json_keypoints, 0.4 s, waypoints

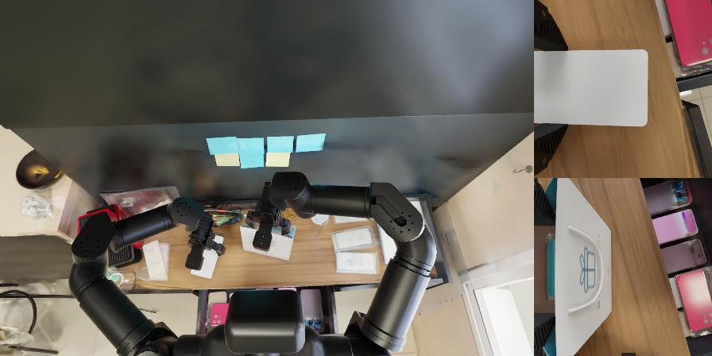R 381 -14 202, 0 0 -100, 25 97 0, 93. L 352 217 41, 0 0 -100, 25 97 0, 80. Camera 39 -24 1255, 46 1 -89, -1 -100 -2
{"right": {"points": [380.9, -13.9, 322.2, 366.6, -69.4, 202.5, 395.0, 40.4, 202.0]}, "left": {"points": [352.8, 216.9, 161.1, 364.7, 265.2, 41.0, 340.2, 168.4, 41.1]}}

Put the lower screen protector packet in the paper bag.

{"right": {"points": [381.9, -14.0, 381.6, 363.4, -64.4, 260.2, 396.6, 44.2, 263.2]}, "left": {"points": [353.4, 216.9, 161.9, 364.4, 260.3, 41.9, 342.3, 173.3, 42.0]}}
